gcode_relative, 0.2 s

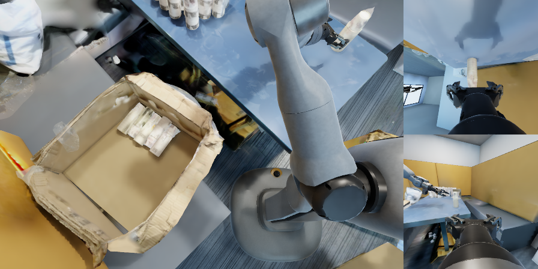R 305 -441 444, 89 39 -25, 41 -91 2, 103. L 571 -48 426, 41 -82 -40, 90 44 0, 102. Camera -23 470 1091, 28 0 -96, -1 -100 0

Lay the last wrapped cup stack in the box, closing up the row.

T2 G91 G1 X0.6 Y-1.4 Z-0.6 A0.0 B0.0 C0.0 S102.7
